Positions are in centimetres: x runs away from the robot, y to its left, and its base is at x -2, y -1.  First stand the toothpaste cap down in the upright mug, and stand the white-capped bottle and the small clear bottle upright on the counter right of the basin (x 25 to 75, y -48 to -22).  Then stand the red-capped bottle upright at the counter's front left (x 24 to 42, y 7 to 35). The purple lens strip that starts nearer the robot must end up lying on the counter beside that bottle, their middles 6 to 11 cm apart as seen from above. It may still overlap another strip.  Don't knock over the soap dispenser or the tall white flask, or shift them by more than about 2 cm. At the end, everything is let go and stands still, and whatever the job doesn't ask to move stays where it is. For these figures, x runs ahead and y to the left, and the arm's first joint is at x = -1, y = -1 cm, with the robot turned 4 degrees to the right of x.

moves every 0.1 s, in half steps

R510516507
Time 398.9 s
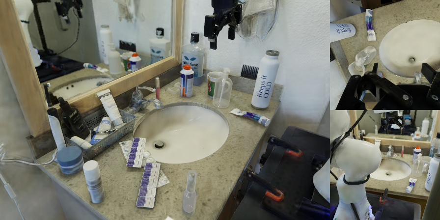C530 R546547428511598513426517436088e621450337

R521532513496500502500
R543566527492498501500
R562592540490496502500
R578620553486494504494
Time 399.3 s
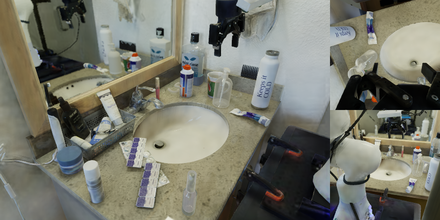C530 R552555431511599509425515435087e620450340

R588634559486494504494
R590642560485492505493
R590644560485492505500
R588644559485492505495
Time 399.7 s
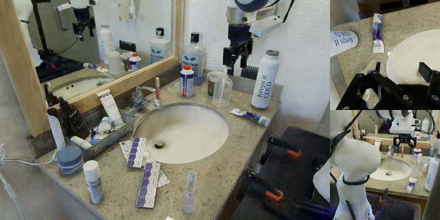C530 R567576439510599502427508432079e615450350

R587644562485494505500
R580638561485494505495
R575632561486494504500
R549590550490496502500
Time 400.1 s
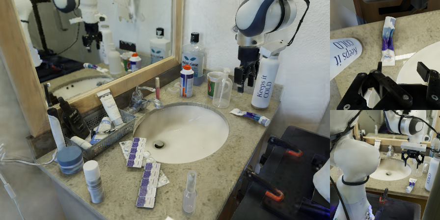C530 R580595445508599493428501431073e607452364

R524550540496496502500
R502518530
R492500521
R492494517
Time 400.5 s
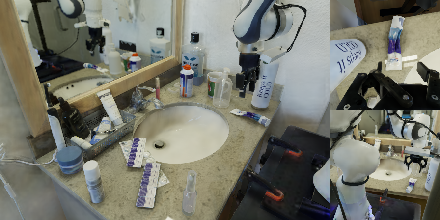C530 R582600447509599492429501430073e603455370

R492494512
R495496509
R498498505
hold
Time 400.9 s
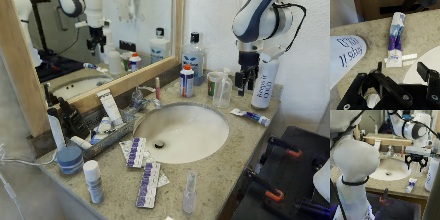C530 R581600449508599493429500429073e603455370

hold
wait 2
R501520497
R500538496
R501570493502502504500
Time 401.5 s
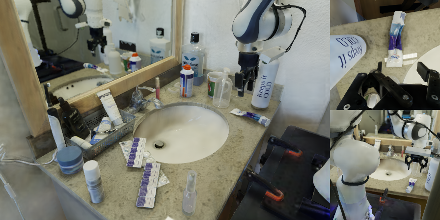C530 R581601449507600493429500430073e602456372

R503598488
R506602484503500503500
R507596486
R506580489
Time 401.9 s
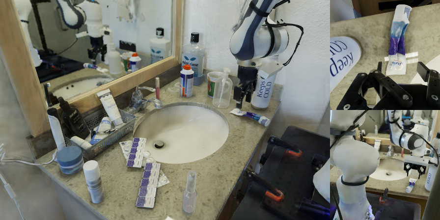C530 R582615448505600495429500430073e596460380

R503566492
R502554495
R501546497
R498530501
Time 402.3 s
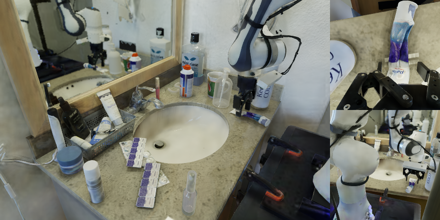C530 R582622447505600495429500430073e593464385

R499518503
R497508503
R497502503
hold
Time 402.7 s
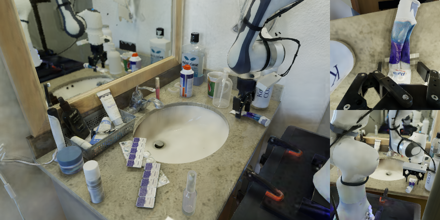C530 R582624447505600495429500430073e593465387

hold
R498502501500500500460
R500502500500502500460
R500502500500502500460
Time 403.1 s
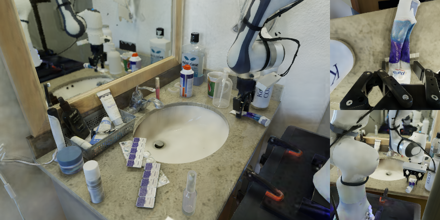C530 R582624447505600495429500430055e593465387

R500502500500500500460
R500500500
R500500500500500500509
R500500500500500500510
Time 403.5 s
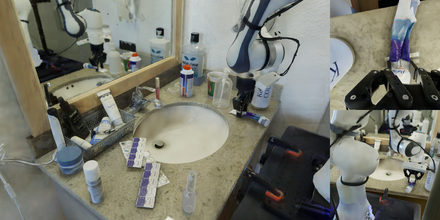C530 R581624447505600495429500430043e593465386

R500500500500500500510
hold
hold
hold
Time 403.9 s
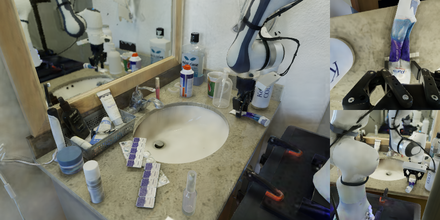C530 R581624447505600495429500430050e593465386

R500500500500500500460
R500498500500500500460
R500498500500500500460
R501500497500500500460
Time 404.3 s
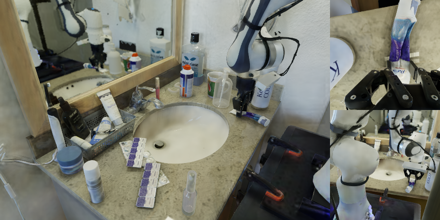C530 R581624448504600496429500430040e593465386

R501500497500500500460
R501500497500500500460
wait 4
R501476497
R499454498
R487408490499508498490
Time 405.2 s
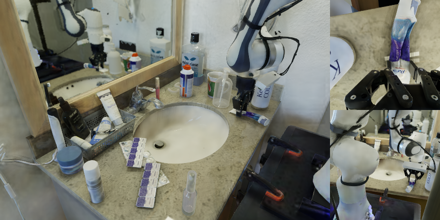C530 R581622448504600496429500430040e594464385

R475364483497516499490
R444340464497536499490
R417330447497552499490
R397338432499566498490
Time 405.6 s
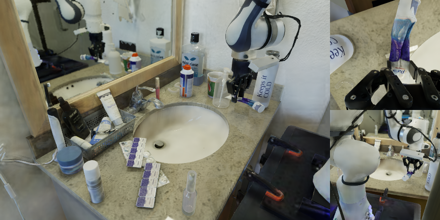C530 R572604447503600495418499443040e599456373

R393348423498572496490
R401362439505576496490
R412370460510578493490
R440388512525576487490
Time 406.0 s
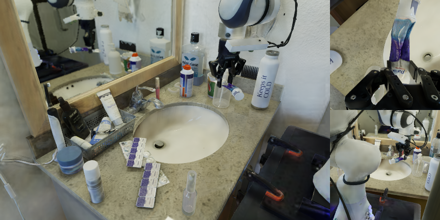C530 R555585440500600498403500475040e605451360

R463404554536574482490
R493428602548566476490
R513446632555562471490
R524460658560556469490
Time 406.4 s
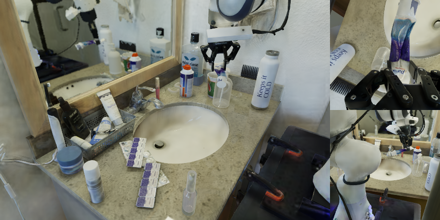C530 R552573453512597520401511507040e605451358

R527472674564554467490
R526478681566554466490
R524478686566554466490
R521476685566552466490
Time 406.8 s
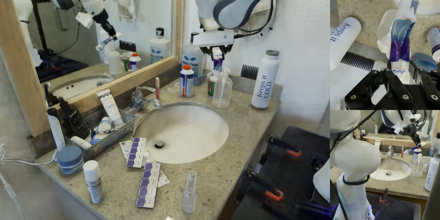C530 R556570476533584543408518535040e597455368

R521472685569550467490
R516472668563544470490
R510470649558538472490
R503474604541526479490
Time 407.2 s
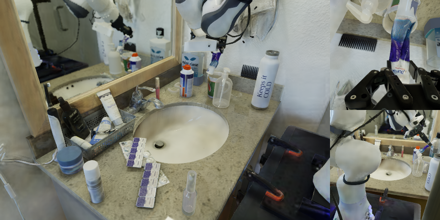C530 R560569497552567553420517557040e586463379

R497474567528516485490
R497472538519510489490
R500468524516506491490
R502466519514504492490
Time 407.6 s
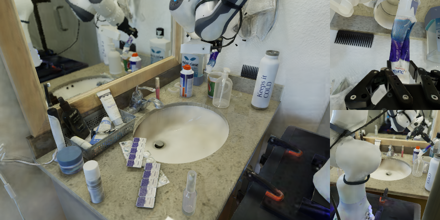C530 R559569502556562554423516561040e582467383

R503468516514504492490
R502476510511504495490
R501488506507502497490
R502498504
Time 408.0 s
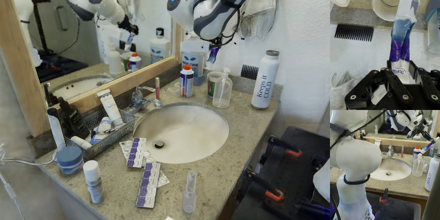C530 R559566504559558557424515563040e581467382

hold
hold
hold
hold
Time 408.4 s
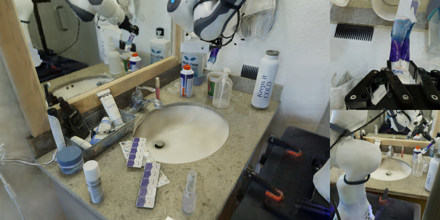C530 R559566504559557557424515564040e580468383

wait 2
R502496499507498492490
R509494500514496483490
R515492500523494472490
R518496496528492465490
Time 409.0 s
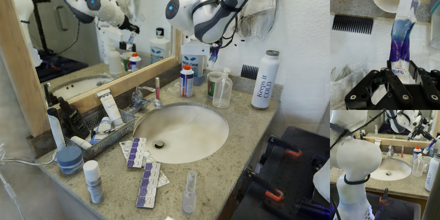C530 R560564506562547563424517563040e578469382

R521502493530492465490
R523504492530492465490
R521530493523494472490
R518552492517496479490
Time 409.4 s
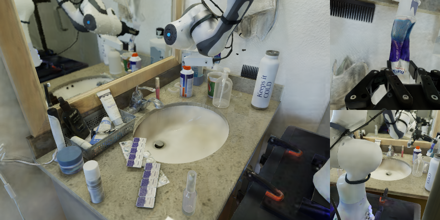C530 R562565506566526571425520563040e572473383

R516576493508498488490
R513590494504498494490
R512594497
R506592499
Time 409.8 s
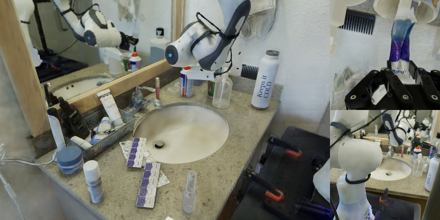C530 R564577504566521572425521563040e567479386

R502576504
R498562505
R496548506
R496540506
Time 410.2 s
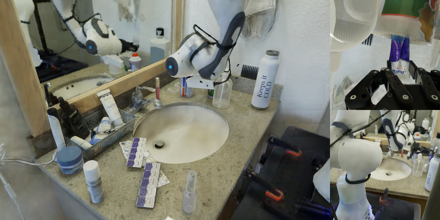C530 R565585505567520572425521563040e564484388

R497530503
R499522503
R499516503
R498514501
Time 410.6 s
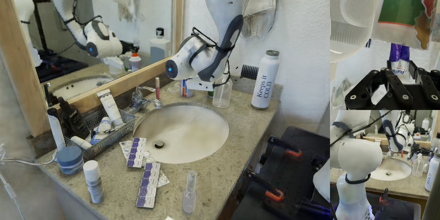C530 R564587505567519572425521563040e563486389

R500514500496500502526
R500514500496500502526
R500512500496500502526
R501508502496500502519
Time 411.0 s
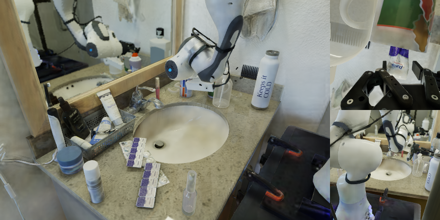C530 R564588505566520572425521563056e563486389

R503506501496500502509
R503504501
hold
hold
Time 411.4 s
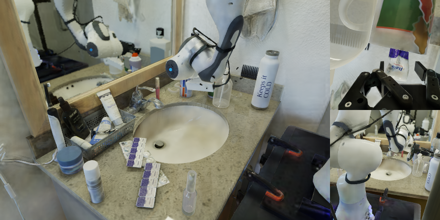C530 R564589505566521572425521563066e563486389

hold
hold
hold
hold
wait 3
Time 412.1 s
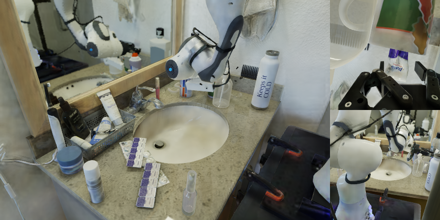C530 R564589505566521572425522562066e563486389

hold
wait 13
R494476496
R486456493
R472422486
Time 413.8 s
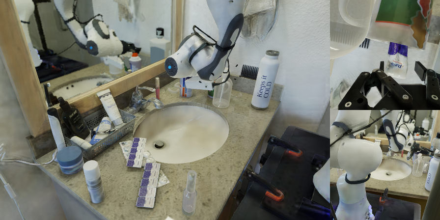C530 R563586505566522572425522562066e564484388

R462396478501500502500
R449404449494500507500
R441426421490498511500
R428454379480494518500
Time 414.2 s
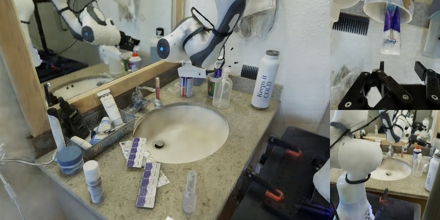C530 R553574501564529571423519561066e568476383

R422474349473492523500
R417484329468490527500
R415486323466488531500
R415488323465488533500
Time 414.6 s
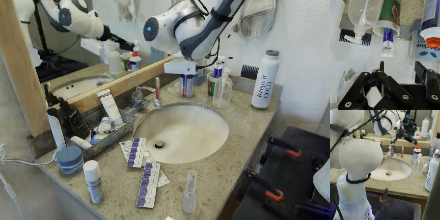C530 R538571478556548568418517555066e574466373

R416490327465488533500
R417492329465488533500
R416496332465488533500
R414498332465486533500
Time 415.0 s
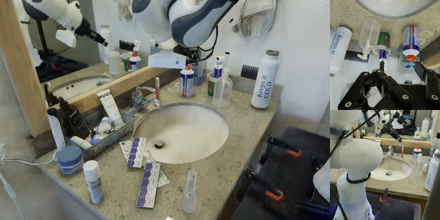C530 R522568453542569559413512547066e582459364

R415500334466486531500
R415502334467482528500
R416506336465478524500
R416512336465470520500
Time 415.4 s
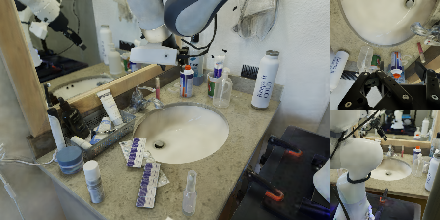C530 R506567428525584549407507536066e587455357

R417516338465466515500
R417520340467458508500
R418524342468454506500
R420530345470446500500
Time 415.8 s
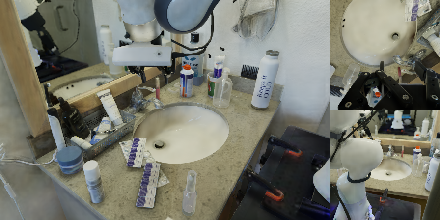C530 R491568404510592537401506513066e588454353

R419534348471442498500
R418538350472438495500
R414542352471438493500
R406544354470436492504
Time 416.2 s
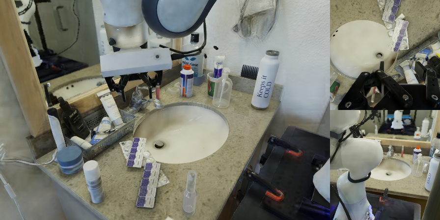C530 R480570380501597525402507479066e586455351

R401546356470436492500
R396548356470436492500
R394550355470436492500
R396550360473440493500
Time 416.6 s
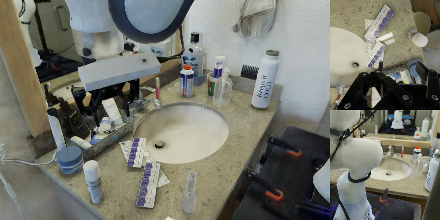C530 R468572360498599512414504450070e579458351

R401548367474442492500
R430542411481462491500
R457536453489480490500
R481530487496494491500
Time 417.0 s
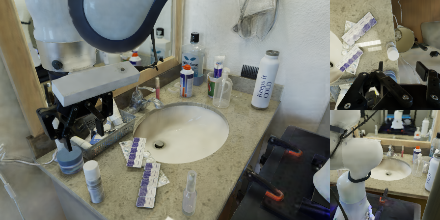C530 R456576343497600501430498429070e569463353

R493524499499500492500
R500520500499502492500
R504520500500504491500
R502518499499504494500
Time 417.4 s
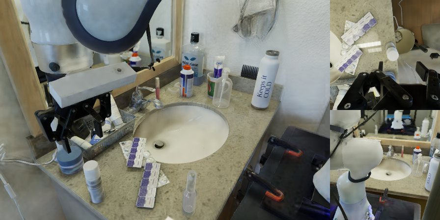C530 R456577343498600500430499429070e567465353

R500516500
R500510500
hold
hold
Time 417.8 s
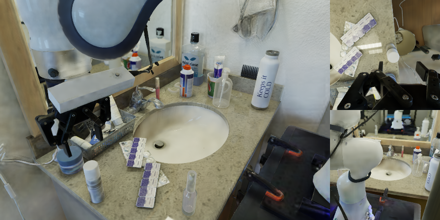C530 R456579343500600500430500429070e565466353

R500496500
R503496501
R503496501
R503498501
